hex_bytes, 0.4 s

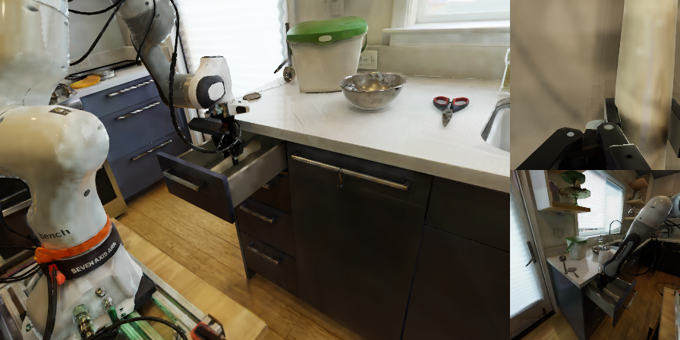R -149 500 933, -1 100 -1, -76 0 65, 35. Camera 374, -7 51 86, 99 13 0

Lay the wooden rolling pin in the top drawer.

7FF801836800800800FF6
